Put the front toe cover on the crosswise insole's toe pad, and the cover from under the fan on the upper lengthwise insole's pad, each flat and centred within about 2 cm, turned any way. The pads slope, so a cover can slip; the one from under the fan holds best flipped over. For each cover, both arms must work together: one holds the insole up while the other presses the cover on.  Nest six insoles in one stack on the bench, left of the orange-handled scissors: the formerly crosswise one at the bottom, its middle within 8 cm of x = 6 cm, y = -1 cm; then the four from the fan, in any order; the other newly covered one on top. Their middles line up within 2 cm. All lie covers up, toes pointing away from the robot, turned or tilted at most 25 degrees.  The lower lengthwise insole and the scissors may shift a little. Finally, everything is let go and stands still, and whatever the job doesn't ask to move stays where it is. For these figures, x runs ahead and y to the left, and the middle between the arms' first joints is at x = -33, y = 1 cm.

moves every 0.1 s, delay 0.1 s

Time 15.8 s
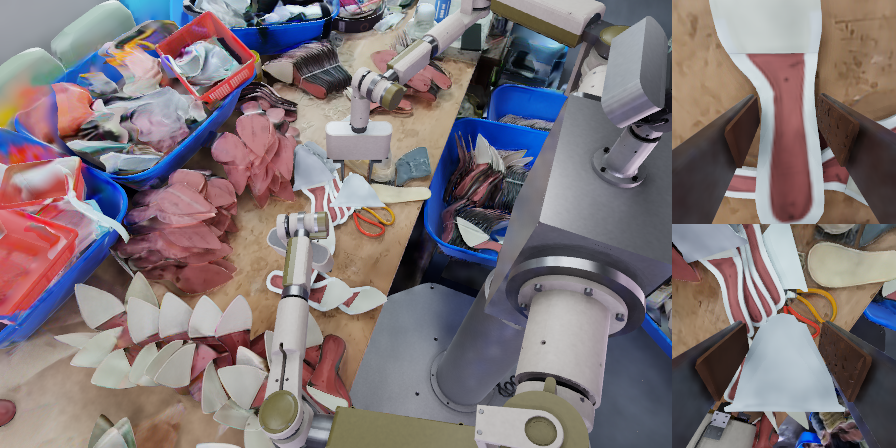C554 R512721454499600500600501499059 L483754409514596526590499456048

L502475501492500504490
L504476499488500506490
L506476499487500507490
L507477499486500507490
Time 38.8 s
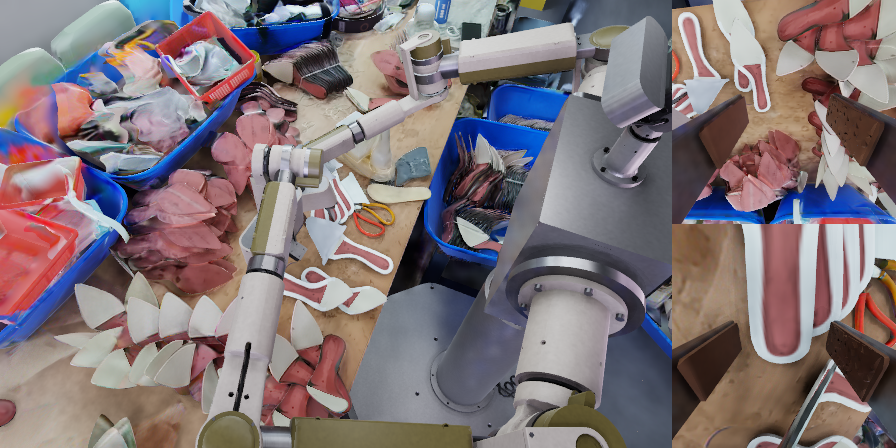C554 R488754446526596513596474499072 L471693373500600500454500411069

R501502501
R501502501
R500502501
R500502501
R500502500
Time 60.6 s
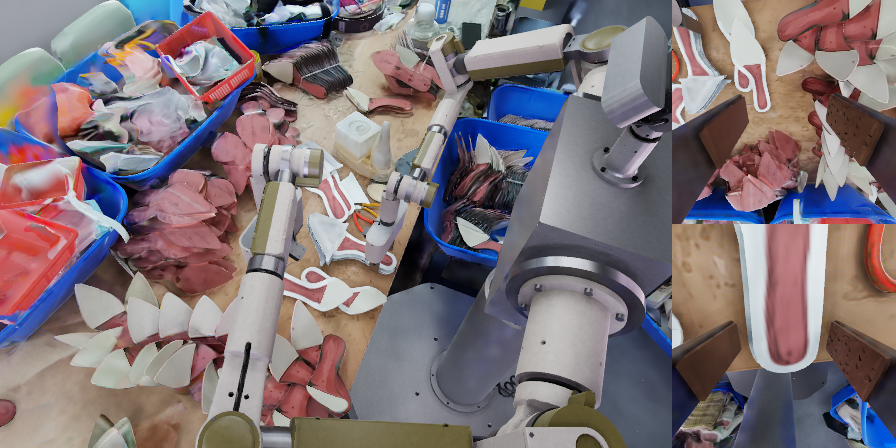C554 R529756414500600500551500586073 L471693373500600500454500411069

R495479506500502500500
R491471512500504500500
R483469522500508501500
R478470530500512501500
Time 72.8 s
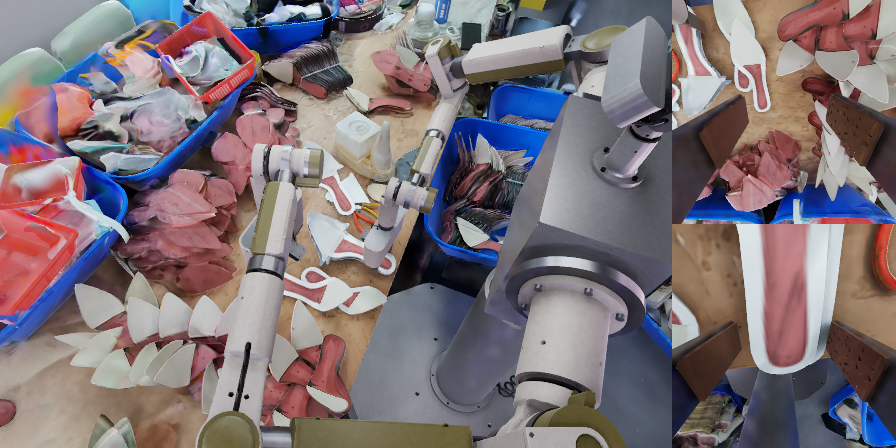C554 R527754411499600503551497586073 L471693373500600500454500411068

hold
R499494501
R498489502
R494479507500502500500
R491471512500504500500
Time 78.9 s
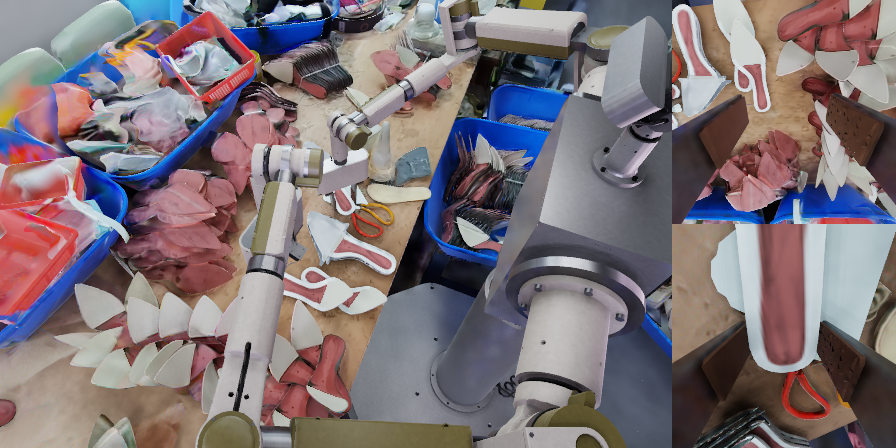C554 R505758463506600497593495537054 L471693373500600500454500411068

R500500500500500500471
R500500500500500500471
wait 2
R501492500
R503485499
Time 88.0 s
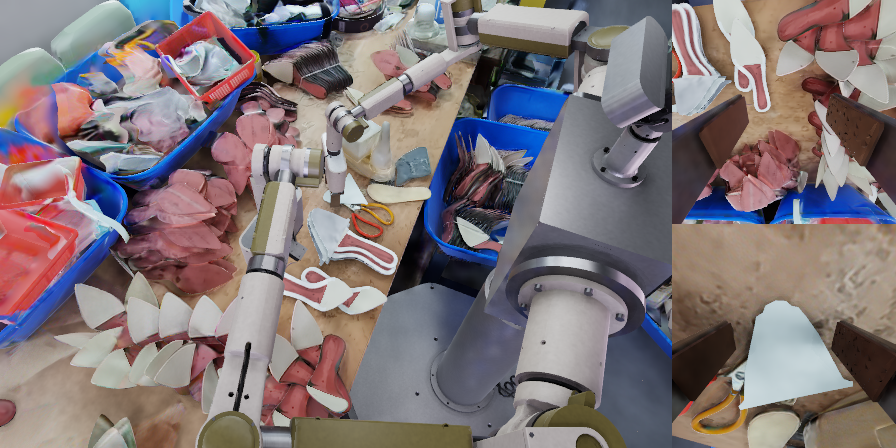C554 R497757471497600499484500599082 L471693373500600500454500411068

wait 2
R499500500
R499501499500499500500
R499501498
R499502499500499500500
hold
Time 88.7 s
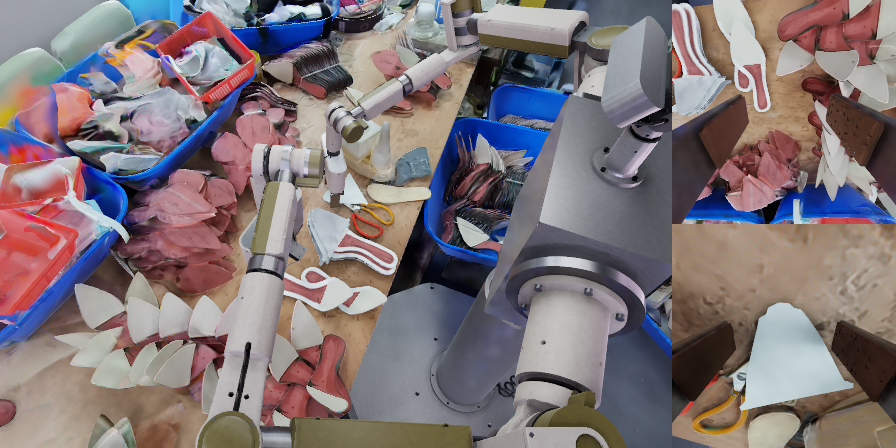C554 R496757470497600499483500598082 L471693373500600500454500411068

R499501499500499500500
R499501499
R499502499500499500500
R500502499500498500500
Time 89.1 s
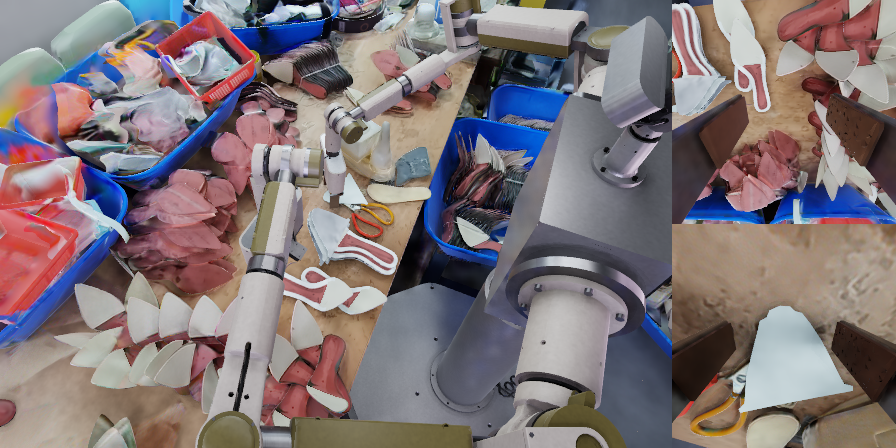C554 R496758470497600499481500598082 L471693373500600500454500411068

R500502499
hold
R500502500
R499502500
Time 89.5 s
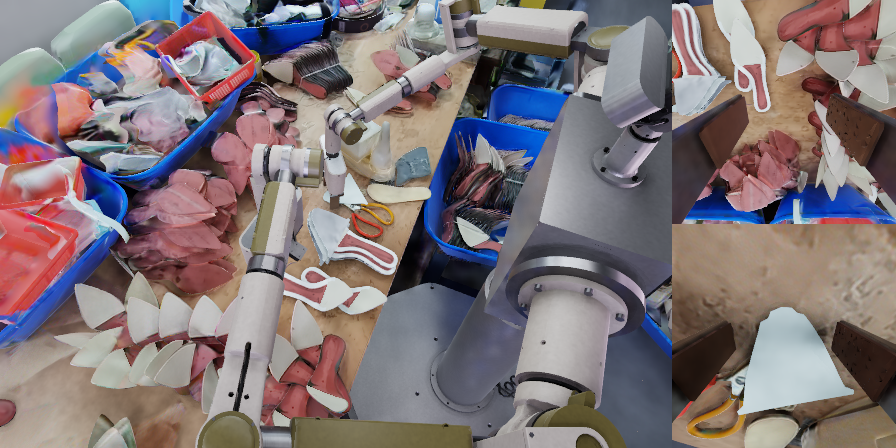C554 R496758470497600499480500598082 L471693373500600500454500411068

R500502500
R500502500
hold
R500501500
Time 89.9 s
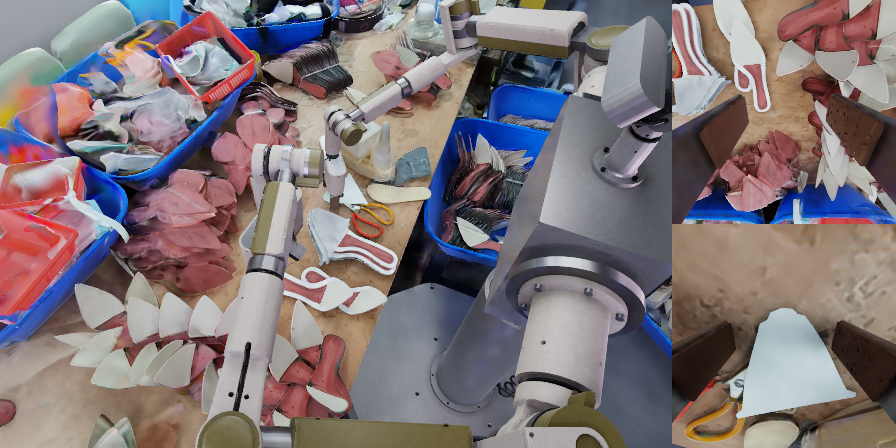C554 R496759470497600499480500598082 L471693373500600500454500411068

R500502500
hold
hold
hold
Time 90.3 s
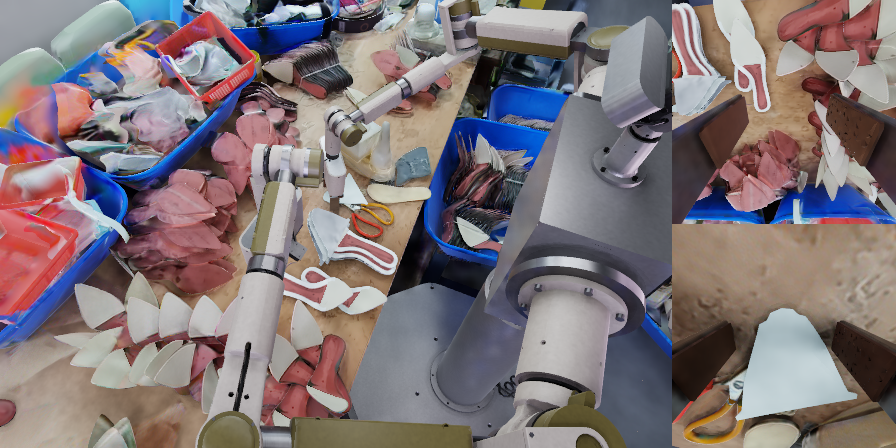C554 R496760470497600499480500598082 L471693373500600500454500411068

hold
R500500500500500500460
R500500500500500500460
R500500500500500500470
R500500500500500500473
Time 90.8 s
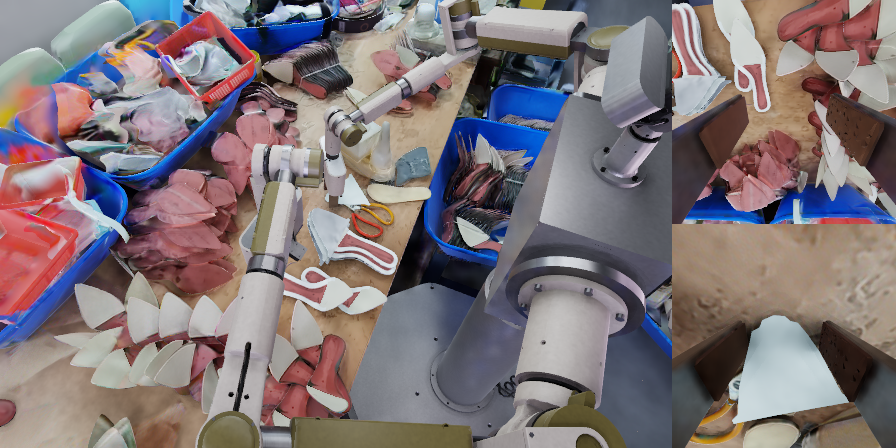C554 R496760470497600499480500598060 L471693373500600500454500411068

R500500500500500500473
R500500500500500500473
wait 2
R500494500
R500488500
R500480500500503500490
R500474500500507500490
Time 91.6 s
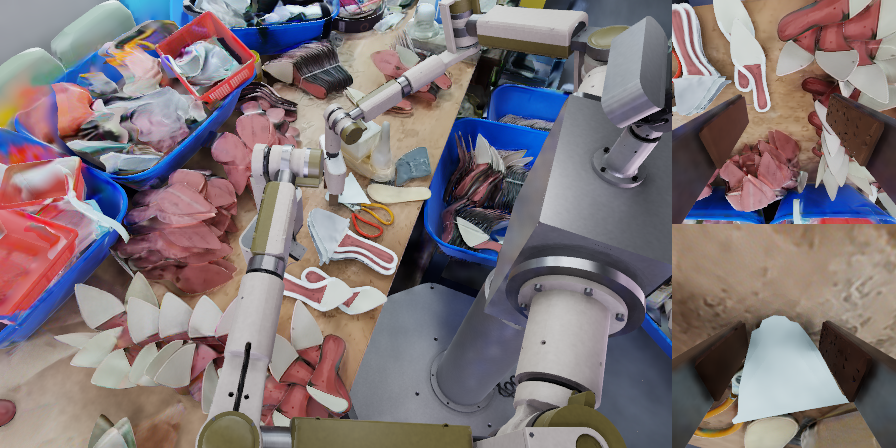C554 R496757470497600499481500598060 L471693373500600500454500411068

R500475499500513501490
R500478498500517500490
R501480498500518500490
R501480498500518500490
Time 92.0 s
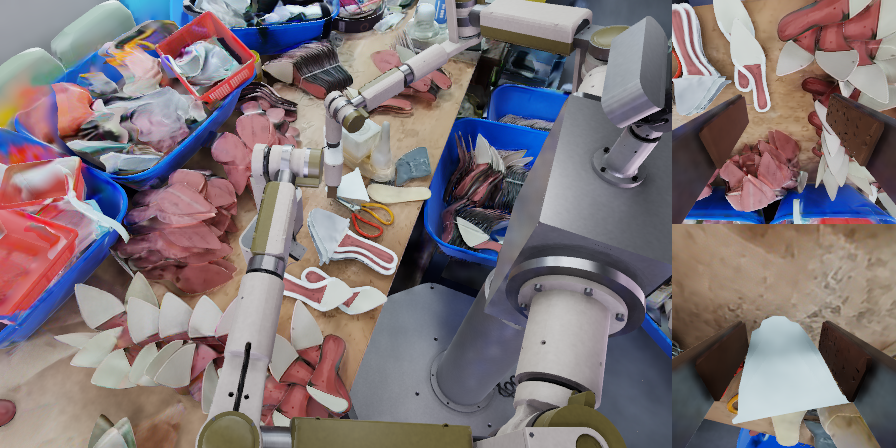C554 R496747469497600500502501600059 L471693373500600500454500411068

R501480499500518500490
R501480498500519500490
R501480497500519500490
R501479496500518500490
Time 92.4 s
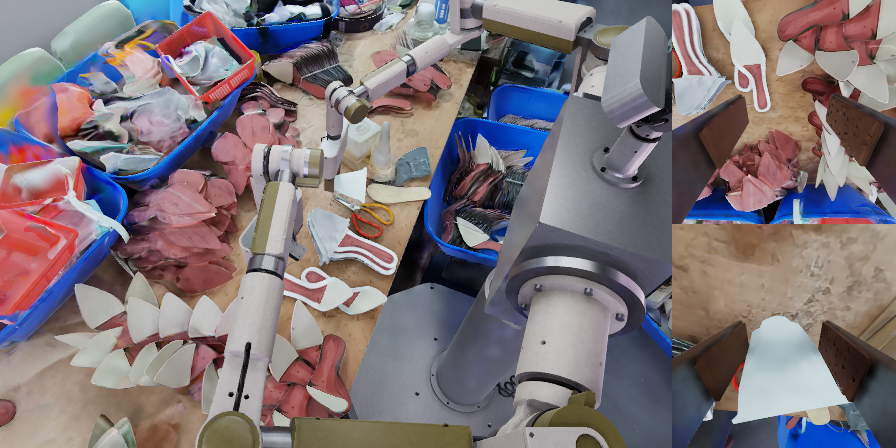C554 R497739468497600500531501595059 L471693373500600500454500411068

R501478492500518500490
R500477488500519500490
R499475486499518500490
R499475485499518500490
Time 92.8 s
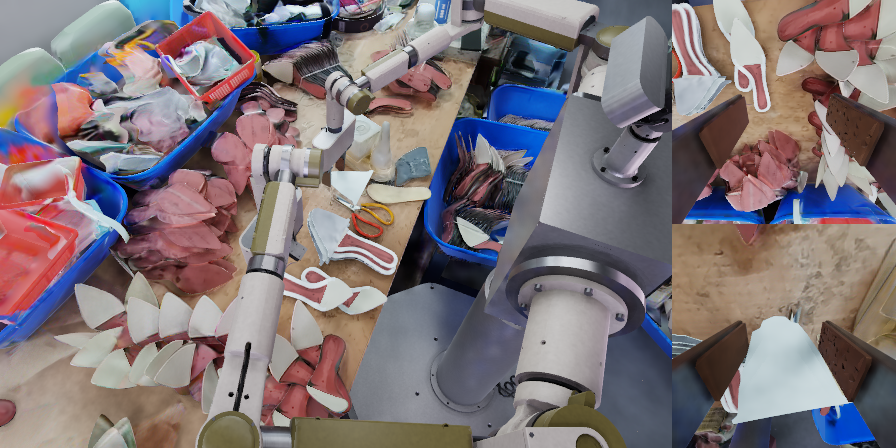C554 R498730465498600501557501582059 L471693373500600500454500411068

R500475485500518500490
R500475484500518500490
R499475485500519500490
R500475485500518500490
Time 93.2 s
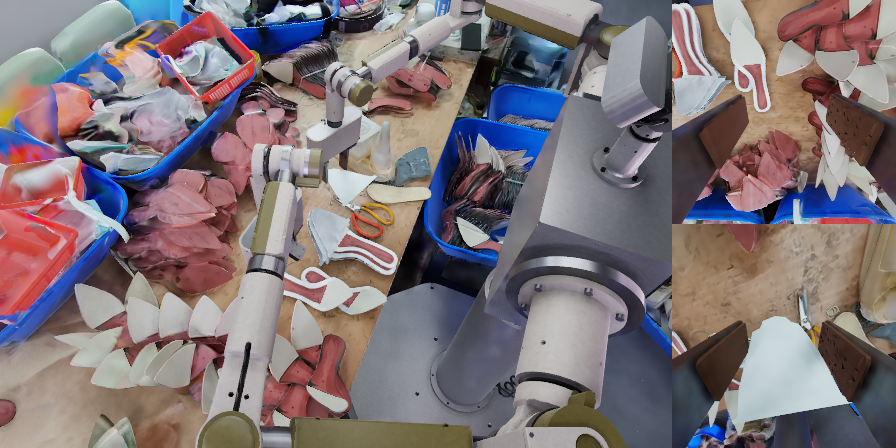C554 R498720458498600500578501562059 L471693373500600500454500411068

R500475485500518500490
R499476485500518500490
R499476484500518500490
R500475484500519500490
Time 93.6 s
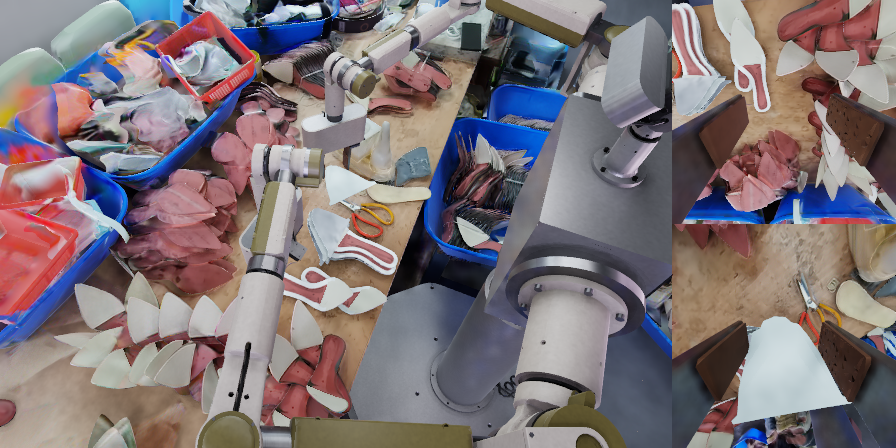C554 R498710452499600500593501538059 L471693373500600500454500411068

R500475485500518500490
R500476485500517500490
R500482489500513500490
R499487493500509500490
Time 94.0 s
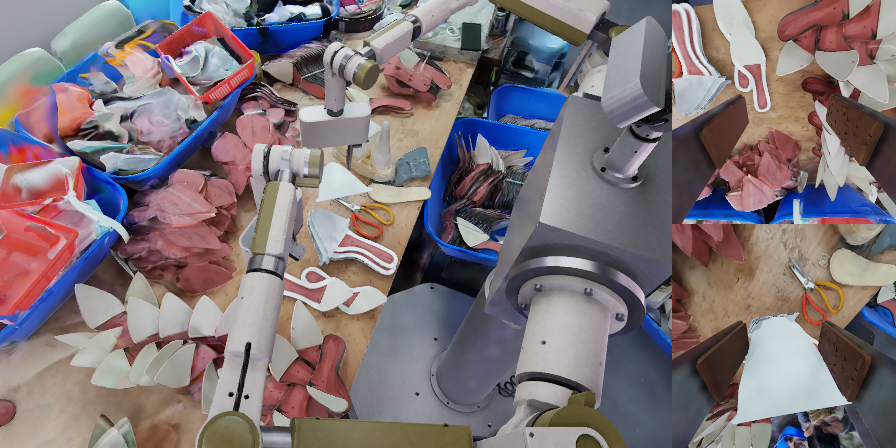C554 R499700445499600500599501512059 L471693373500600500454500411068

R499494496500504500490
R500498499
hold
hold
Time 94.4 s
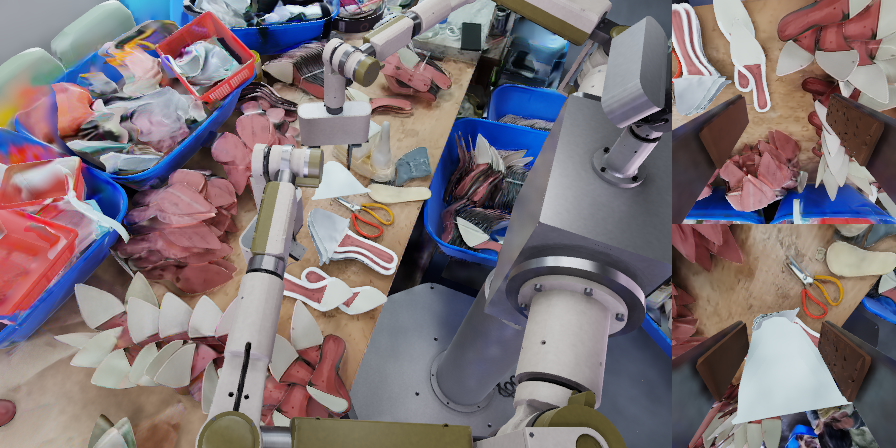C554 R498698444499600500600501506059 L471693373500600500454500411068

L499503502
L496511510501500496500
L494524520501501492500
L492537527502501490500
L492548531503500488500
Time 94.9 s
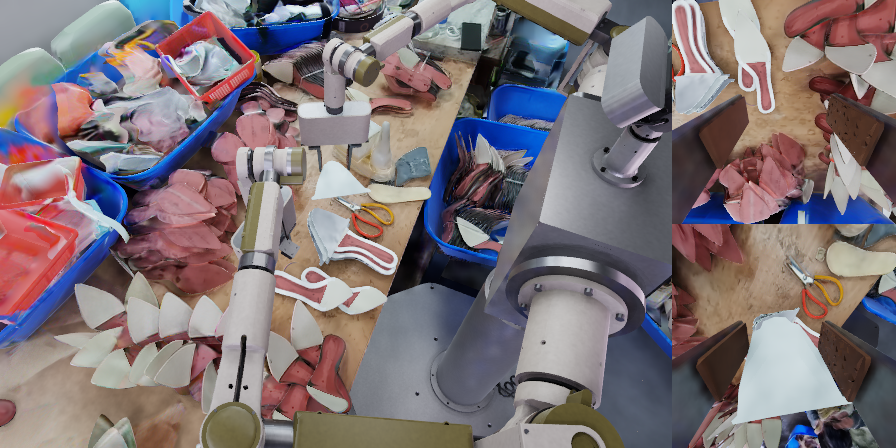C554 R498698444499600500600501506058 L468700378508600501454505411068

L492557531503499487500
L494564529503499487500
L497568525503499488500
L500569519503499489500
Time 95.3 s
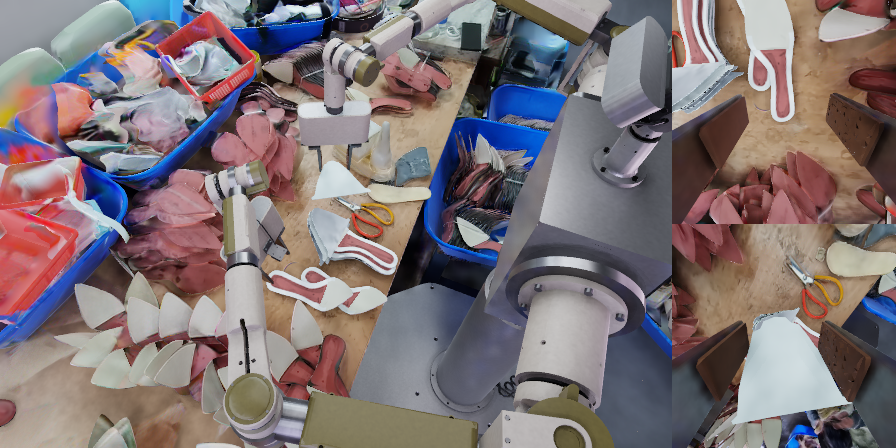C554 R498698444499600500600501506058 L465725391526596506456518412068

L503565513503498491500
L505557508502498493500
L506544504501499495500
L505526502500499497500
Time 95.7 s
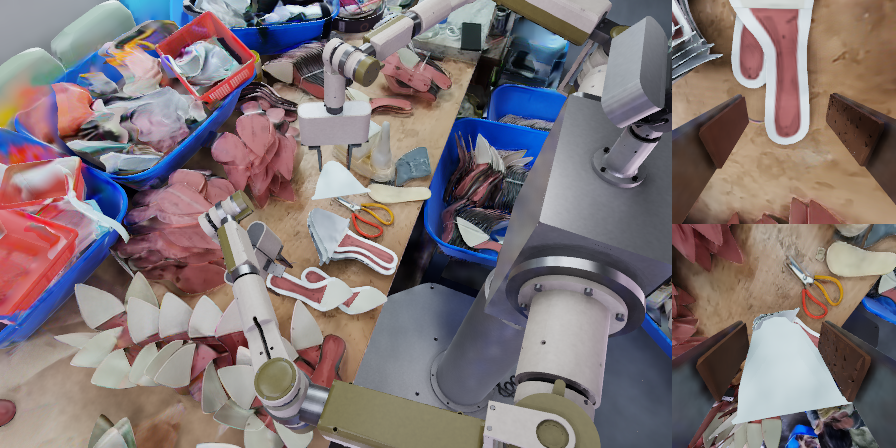C554 R498698444499600500600501506058 L465750396537592511461526412068

L503510501
L501502501
hold
hold
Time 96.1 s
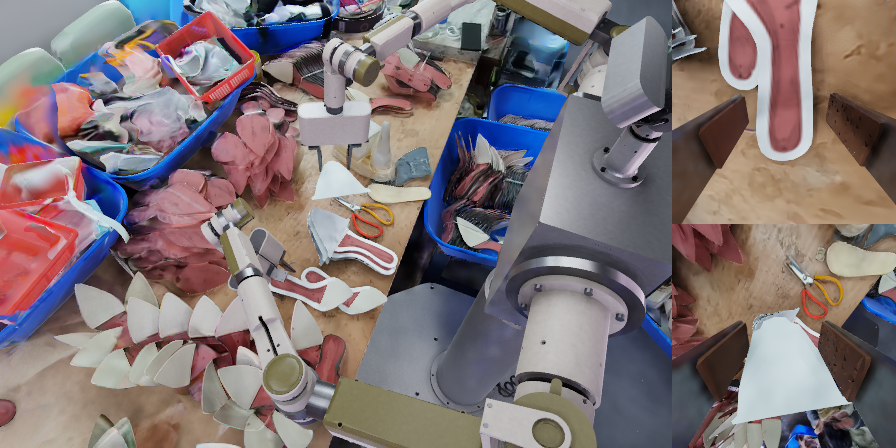C554 R498698444499600500600501506058 L466755396539592511462526411068

hold
L501500500501501500500
L501501500
L501502500501500499500
hold
L502501500
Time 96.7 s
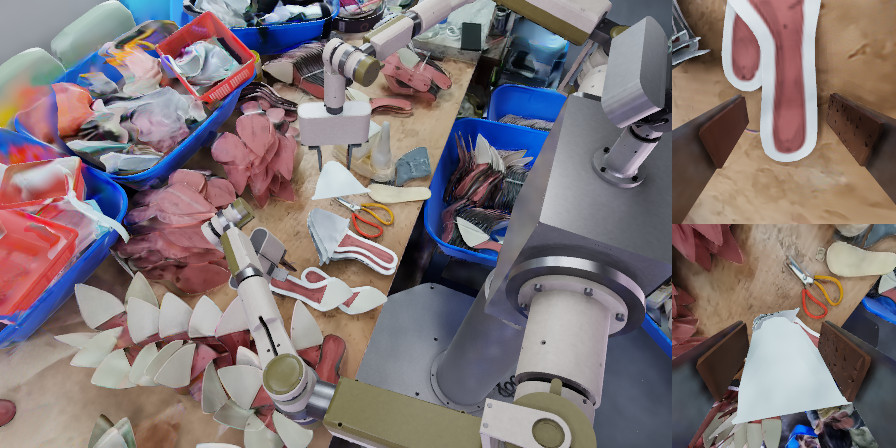C554 R498698444499600500600501506058 L467755397539591512461528412068

L502502500502500500500
L502502500
L501502499
hold
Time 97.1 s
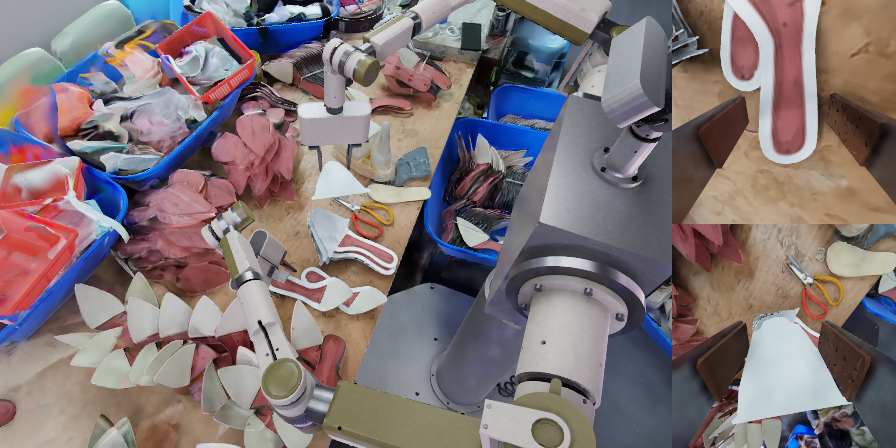C554 R498698444499600500600501506058 L467756397539591513462529412068

L501502501
L501503500
L502502500
hold
L501502500
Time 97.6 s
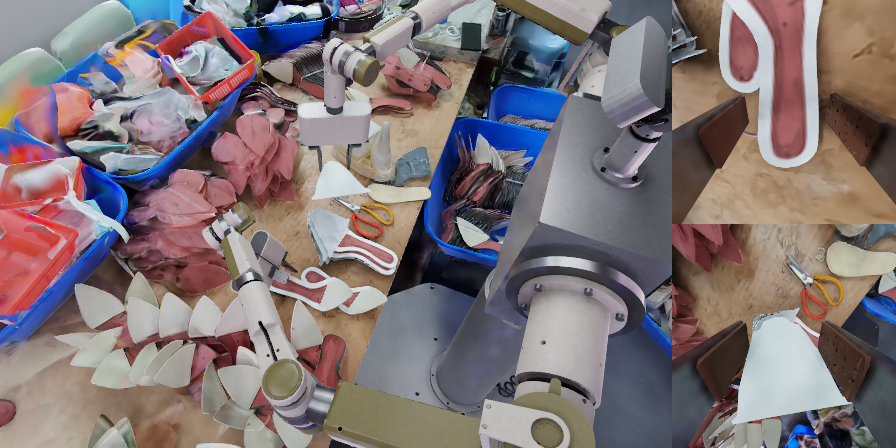C554 R498698444499600500600501506058 L468756397539591513462530412068

L501503500
L500500500
L500500500
L501500500
L500499500
hold
L500500500500500500460
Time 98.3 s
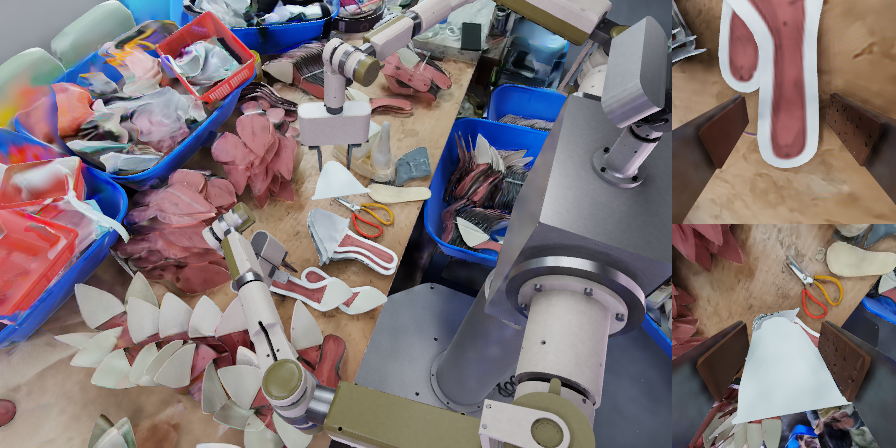C554 R498698444499600500600501506058 L468756397539591513462529412068

L500500500500500500460
L501500500500500500473
L500500500500500500474
L500500500500500500474
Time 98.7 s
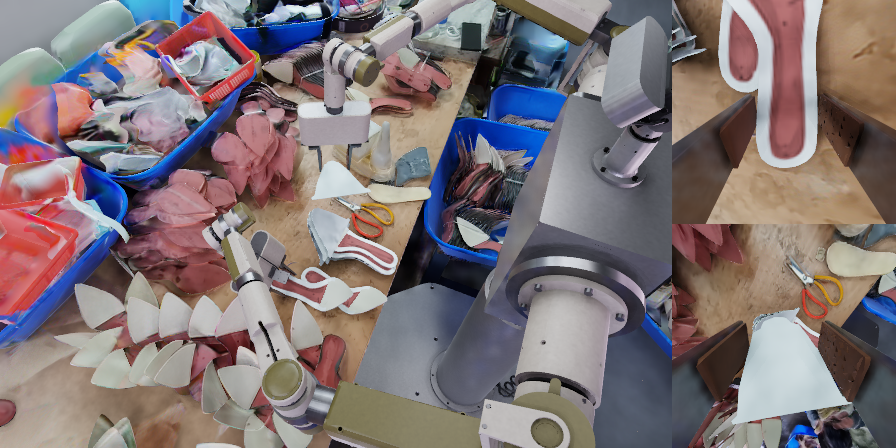C554 R498698444499600500600501506058 L467756397539591513462529412052

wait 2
L501493501
L501486502
L501475504
L502467505500499501490
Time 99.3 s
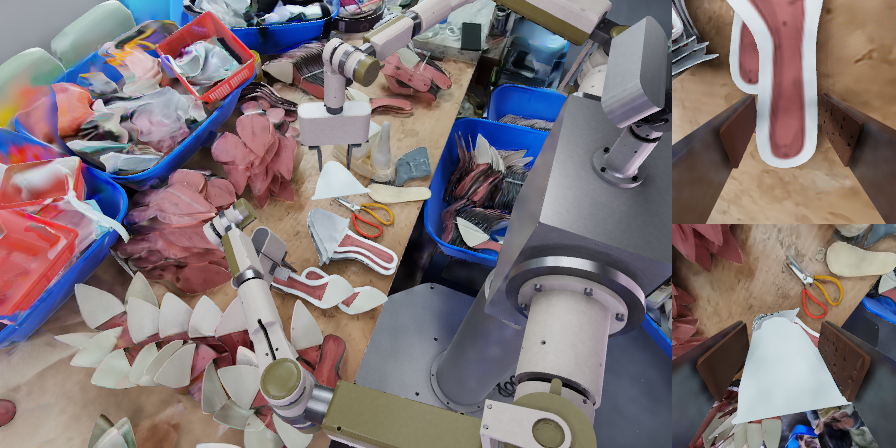C554 R498698444499600500600501506058 L468753398539591513462529412052

L501469502498495503490
L500475497496491504490
L500480494495488505490
L500484492494485506490
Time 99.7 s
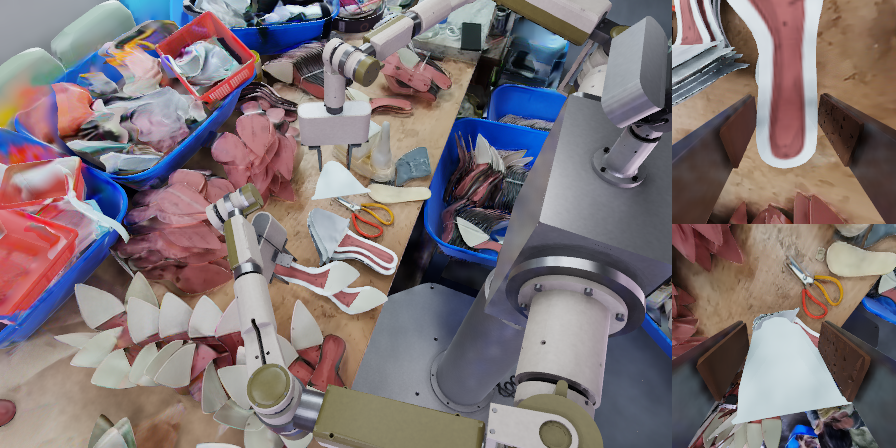C554 R498698444499600500600501506058 L469741398534593513470524408052

L500486491494484507490
L501486490494485507490
L501485490494485506490
L500485491494485506490
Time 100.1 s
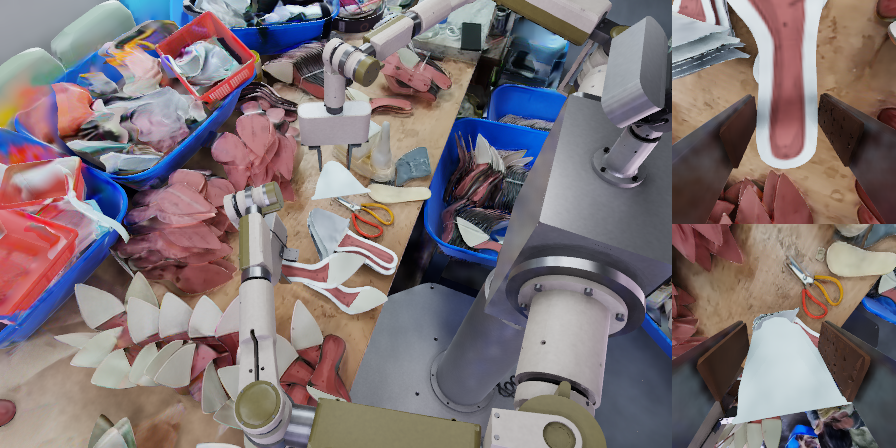C554 R498698444499600500600501506058 L470735394522597511492513401052

L500486492494485507490
L501486492494485507490
L501485492494485507490
L501485492494485507490
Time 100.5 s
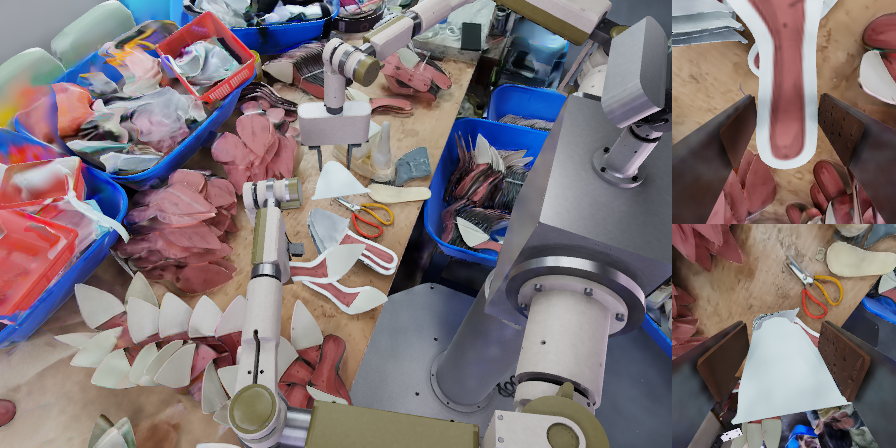C554 R498698444499600500600501506058 L470729390510599505515504401052

L501485491494485506490
L501485492494485506490
L501485492494485507490
L502485492494485507490
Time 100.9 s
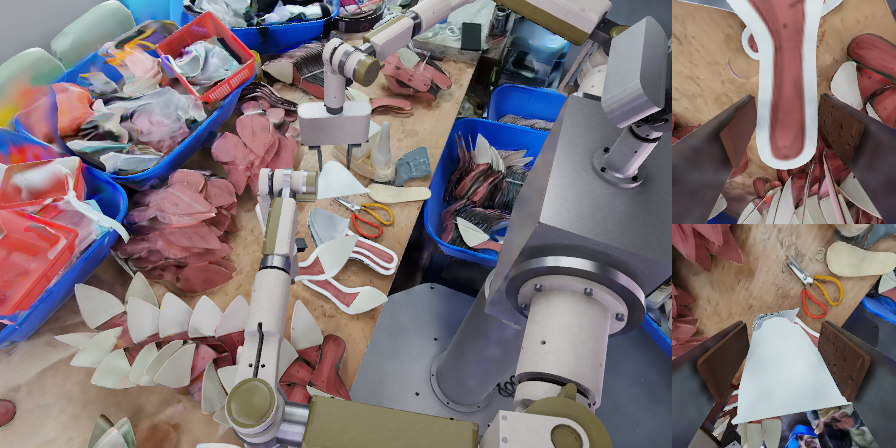C554 R498698444499600500600501506058 L469723386500600497538497408052

L502485492493485506490
L502486493493485506490
L502486493494485507490
L502485493494485507490
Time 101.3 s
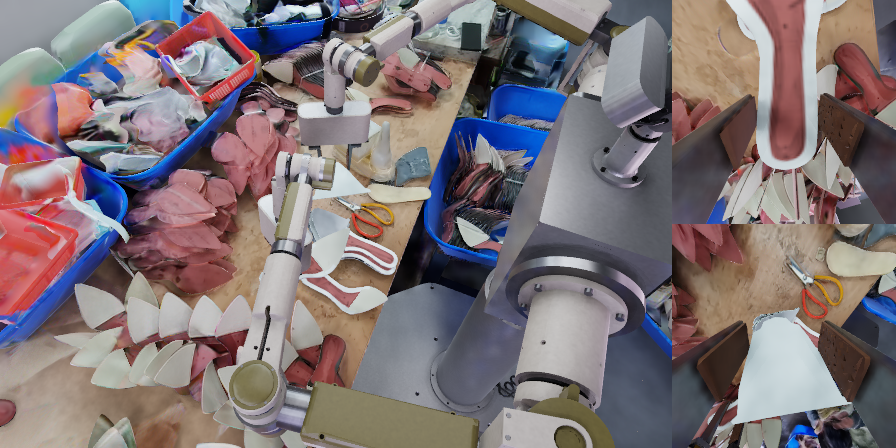C554 R498698444499600500600501506058 L470716382493599486559493420052

L502485493494485506490
L502485493494484506490
L502485492494484507490
L502485492494485507490
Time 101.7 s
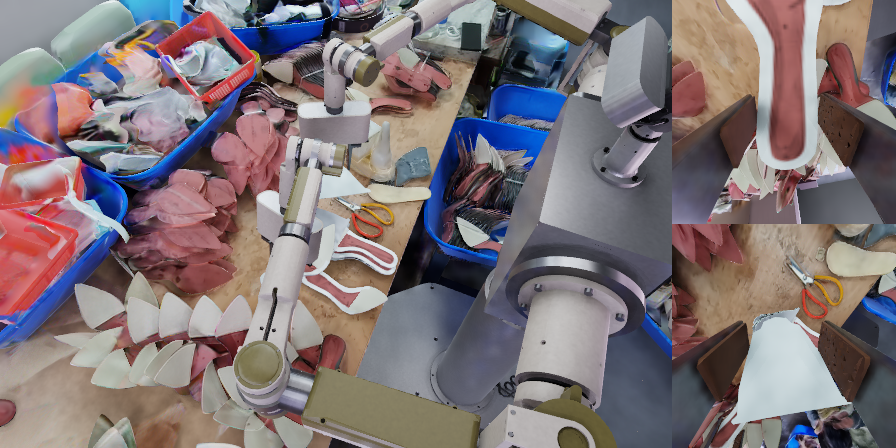C554 R498698444499600500600501506058 L471710378487596474578493437052

L502486493494485506490
L502487493494485506490
L501490495495489505490
L501493497497493503490
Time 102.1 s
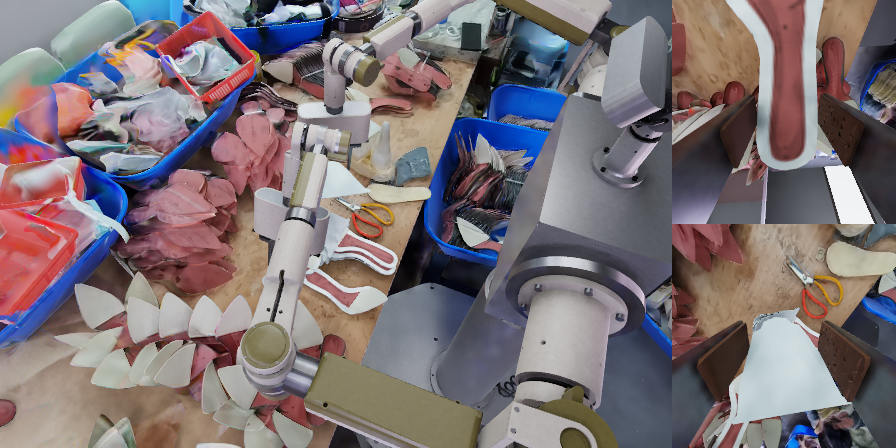C554 R498698444499600500600501506058 L471704374486592463590496456052

L501497499499497501490
hold
hold
hold
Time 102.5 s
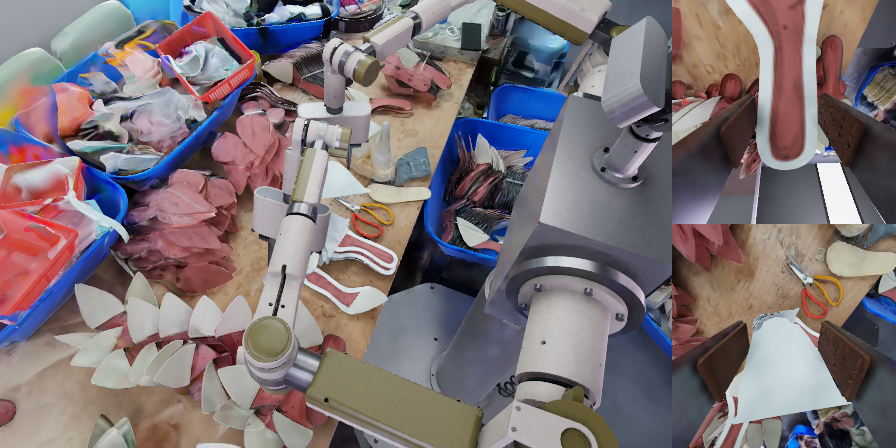C554 R498698444499600500600501506058 L471703374486591460592497460052

R497504493498504500490
R489515475492512501490
R480527455487521501490
R477534443484527499490
R478534439482527497490
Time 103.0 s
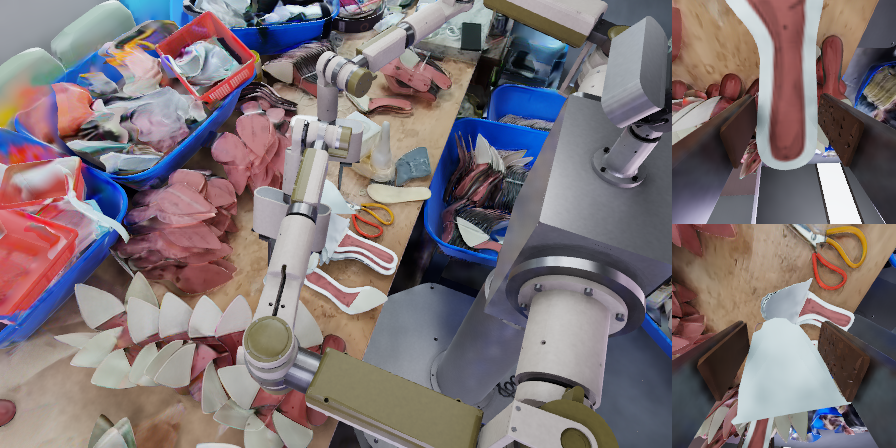C554 R492705431496599487598502482058 L471703374486591460592497460052

R483528448485523496490
R490518467491515497490
R497507486496506499490
R500502497
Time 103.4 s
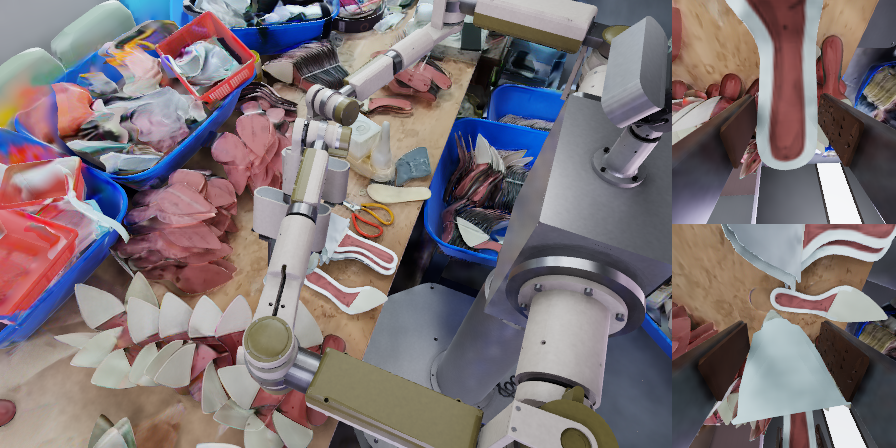C554 R485714413493595470589493456057 L471703374486591460592497460052

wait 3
R500501501
R500502501
R501502501
R501502501
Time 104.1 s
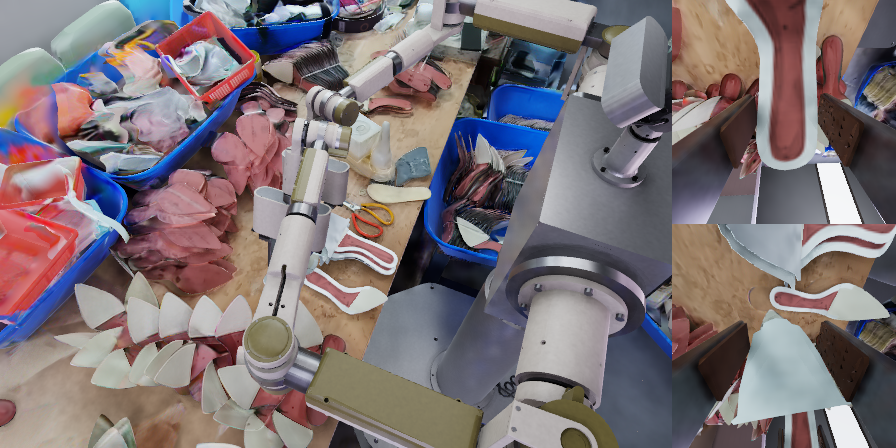C554 R485715413493595470589492455057 L471703374486591460592497460052

R501502501
R500502501
R500502502
R501502501
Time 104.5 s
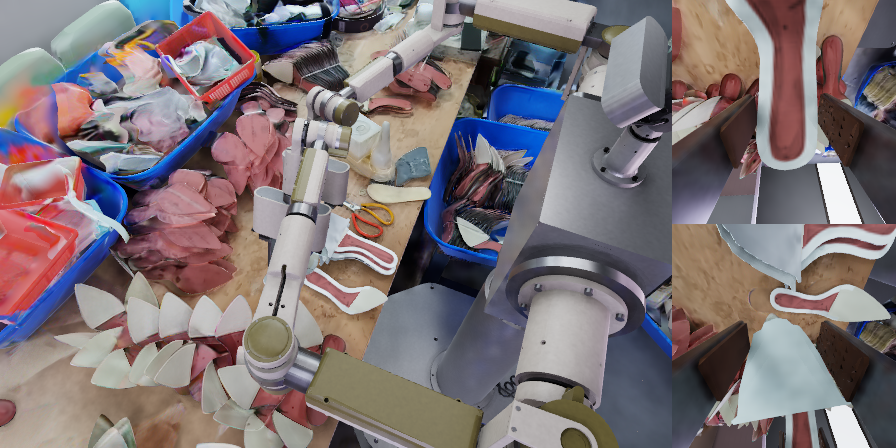C554 R485716413493595470589492455057 L471703374486591460592497460052

R501502501
R500502501
R500502502
R501502501
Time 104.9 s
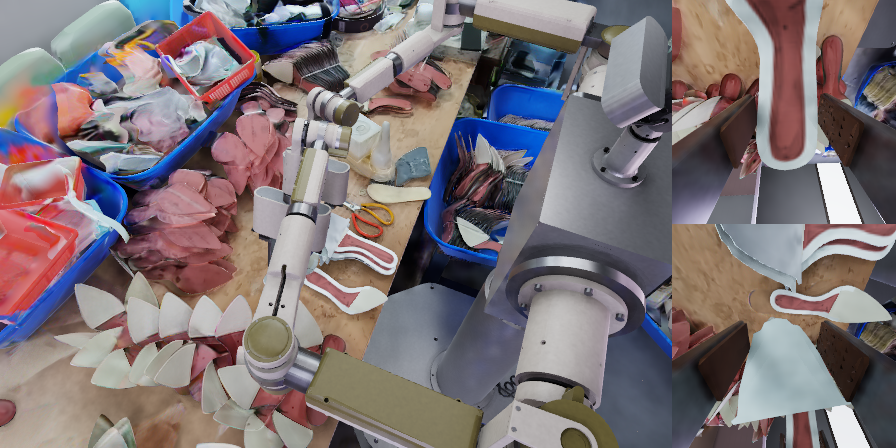C554 R485716414493595470589492455057 L471703374486591460592497460052

R501502500
R500502500
R500502500
R500502499
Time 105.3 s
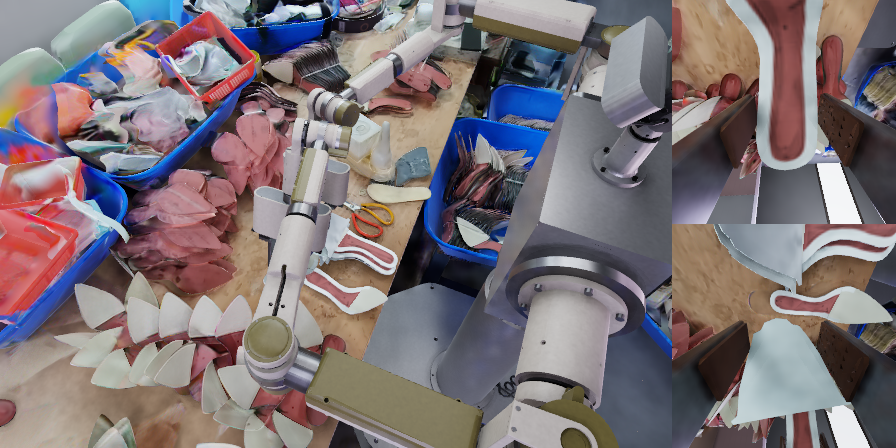C554 R485717414493595470589492455057 L471703374486591460592497460052

R500502499
R500502500
R500503500
R500502500
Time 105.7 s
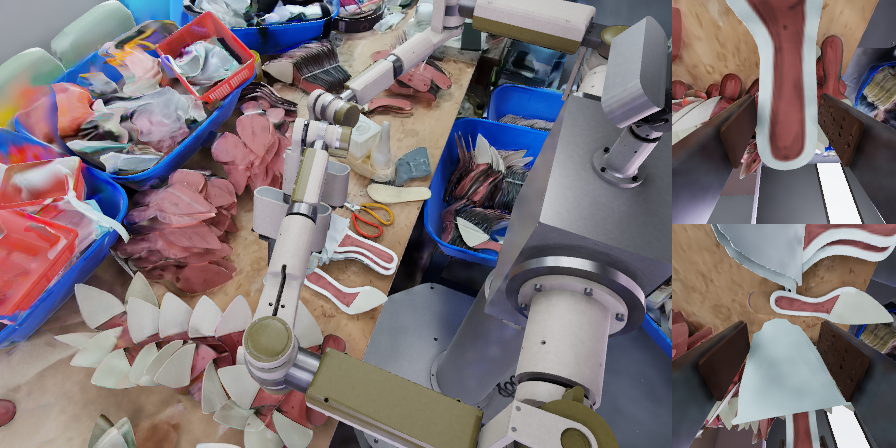C554 R486718414493595470589492455057 L471703374486591460592497460052

hold
hold
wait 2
R500500500500499500515
R500500500500499500515
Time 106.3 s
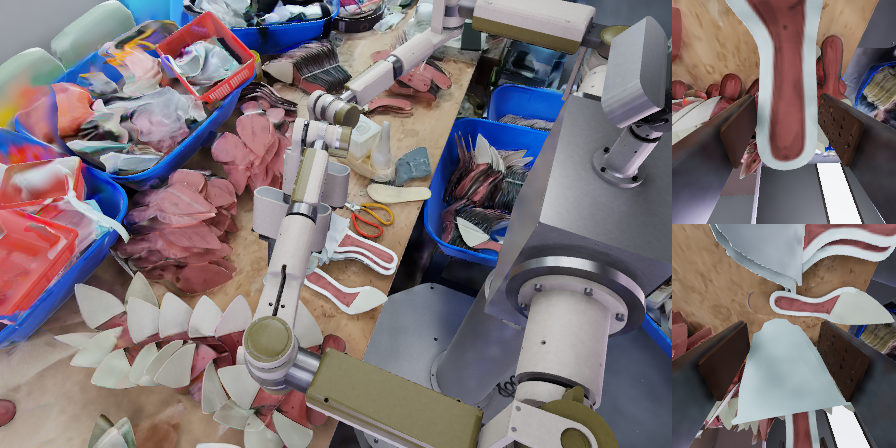C554 R486718413493595470589492455060 L471703374486591460592497460052

R499500500500500500507
hold
hold
hold
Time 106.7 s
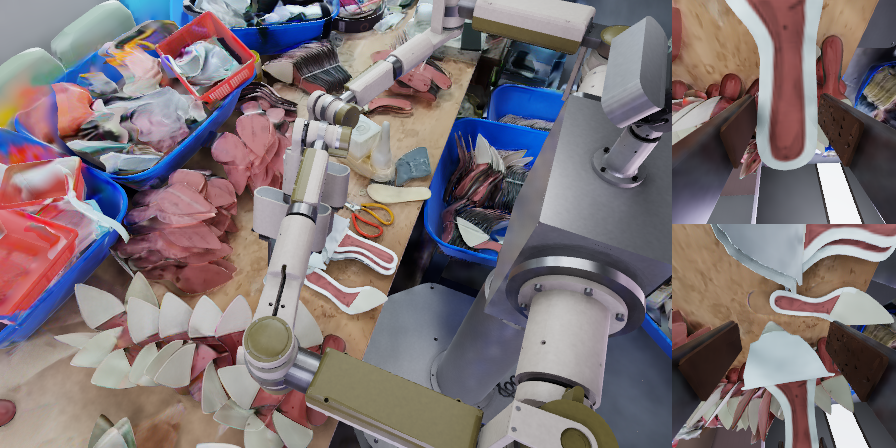C554 R485718413493595470589492455072 L471703374486591460592497460052

R500495500
R500489500
R500487500
R500486500
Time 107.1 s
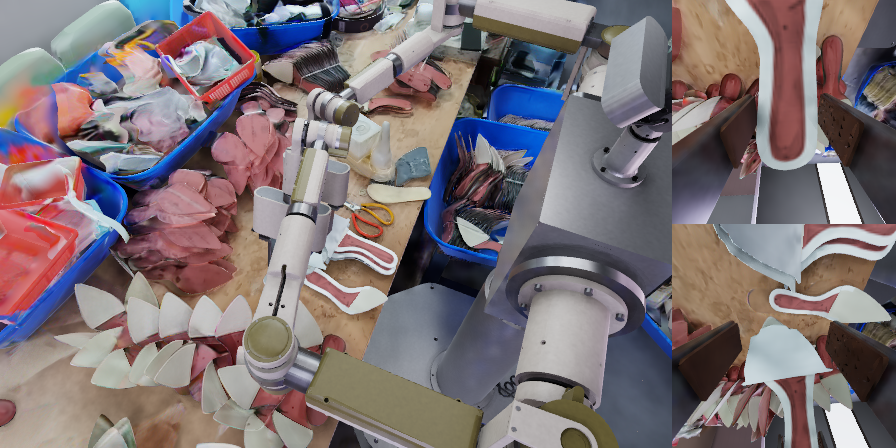C554 R485716413493595470589492455072 L471703374486591460592497460052

R500492500
R499498500
hold
hold
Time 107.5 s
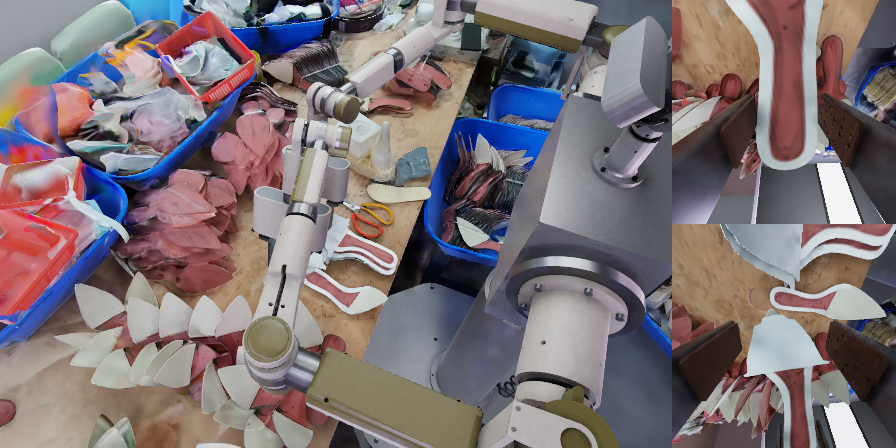C554 R485713413493595470589492456072 L471703374486591460592497460052

R493502484496495504500
R480504454489487513500
R480504449488486515500
R493503475494493507500
R499501495
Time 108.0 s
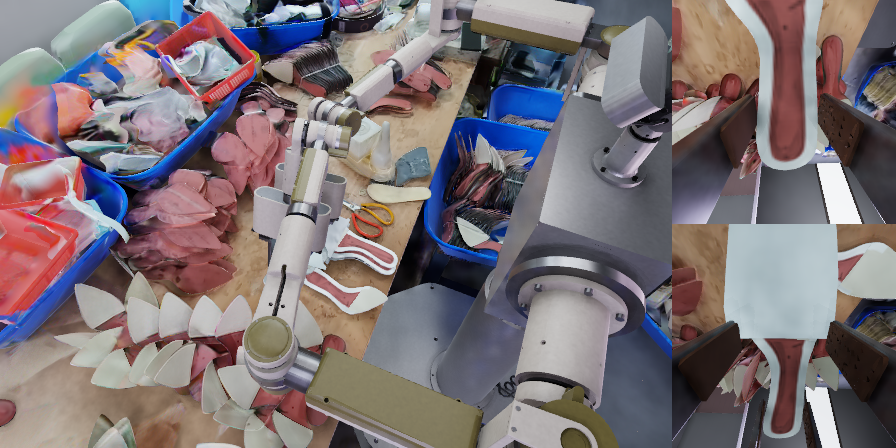C554 R479714398484589456595502470072 L471703374486591460592497460052

hold
hold
hold
hold
R500501500500500500460
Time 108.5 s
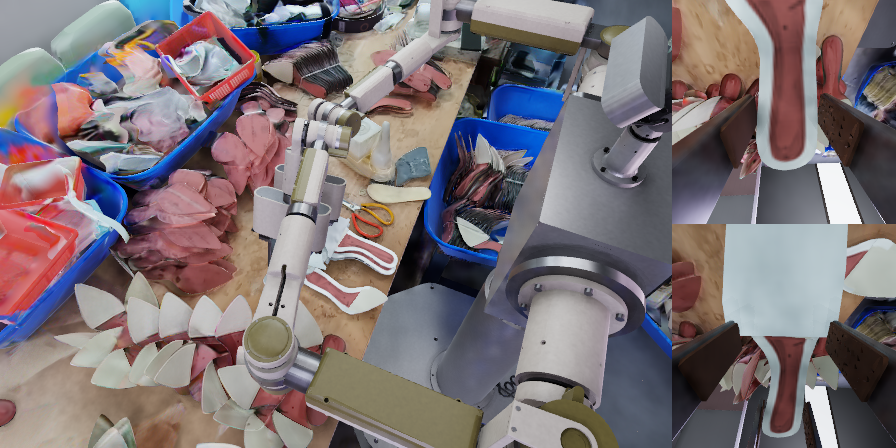C554 R479714398484588456596503471072 L471703374486591460592497460052

R500502501500500500460
R500503501500501500477
R501503501500500500492
R501502501
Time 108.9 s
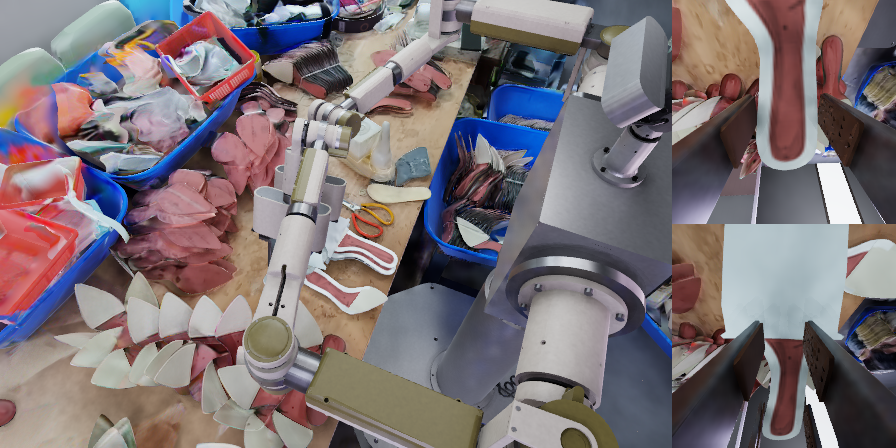C554 R479715398484588456595502470031 L471703374486591460592497460052

R500502501
R500502501
R500502500
R500502500
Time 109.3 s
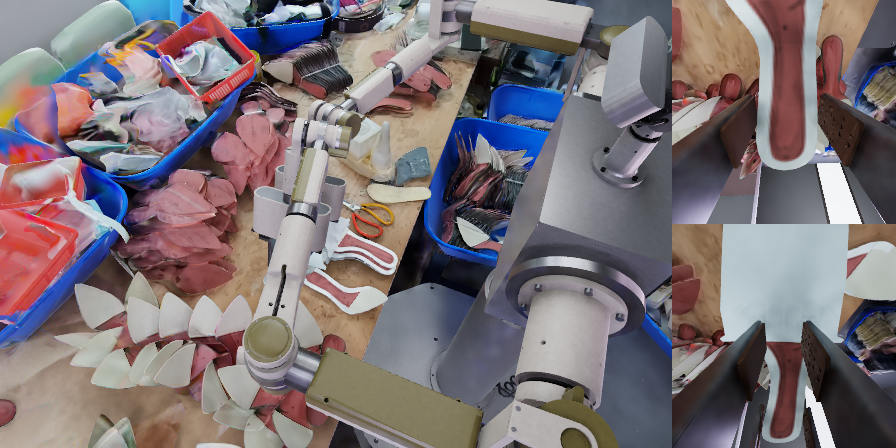C554 R479715398484588456595502470029 L471703374486591460592497460052

R500502499
R500502499
R500502499
R500503499
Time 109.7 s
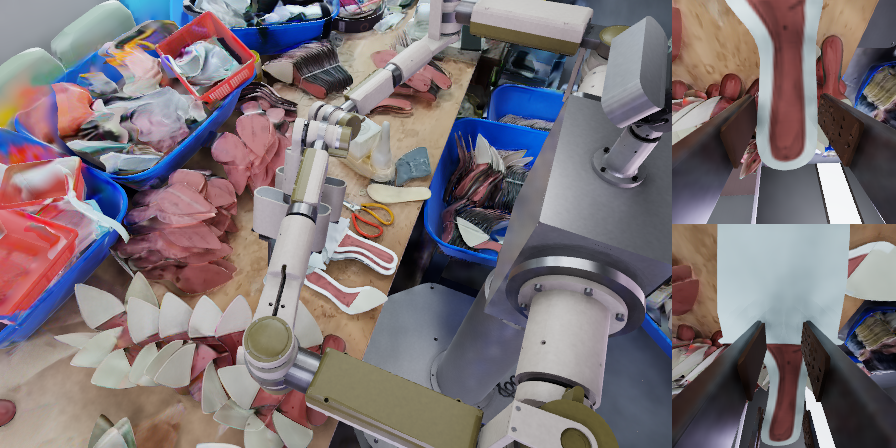C554 R479716398484588456596502470029 L471703374486591460592497460052

R500502499
R500500500
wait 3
R501501500
R501501501
R502501502
R502501502
